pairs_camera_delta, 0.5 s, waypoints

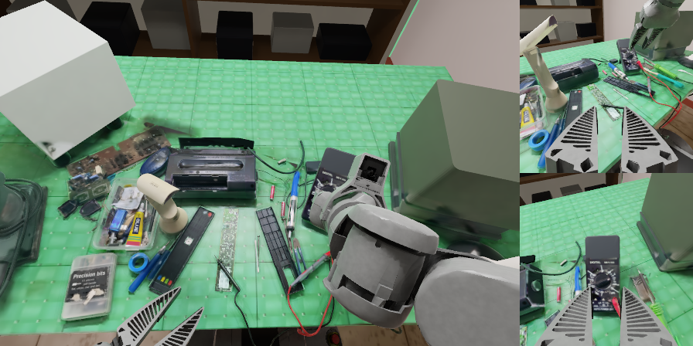R 157 58 557, 16 -4 99, 93 35 -14, 50. L -129 230 459, 48 -33 81, 81 52 -27, 45. Camera 620, 5 -53 -85

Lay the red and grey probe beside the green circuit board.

R: position x=+55 y=+1 z=-52 rotation rx=+5.1 ry=-4.7 rz=-11.9 grip=+1 | L: position x=+89 y=-17 z=+28 rotation rx=-2.3 ry=+1.5 rz=+7.1 grip=+1
